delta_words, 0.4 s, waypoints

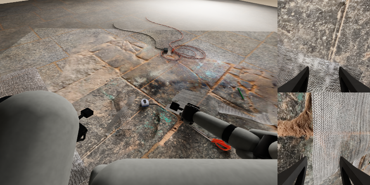R 310 671 471, 30 83 48, 44 -56 70, 49. L -273 623 309, 5 100 7, 84 0 -54, 45. Base. Camera 755, 1 72 70, 100 -2 0

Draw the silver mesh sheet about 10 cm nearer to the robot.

R left 1 down 13 away 5 cw 1 tipright 1 open 1 L right 0 open 1 B500500500
